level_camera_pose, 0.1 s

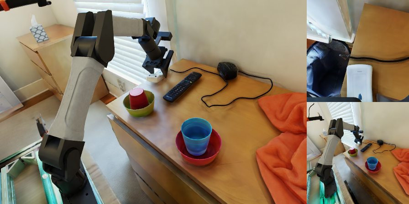R -47 434 751, 26 89 39, 83 0 -55, 69. Camera 453, -10 61 78, 99 17 0
R488609438526589539583500445069

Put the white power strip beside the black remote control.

R488608438526588539583500445068
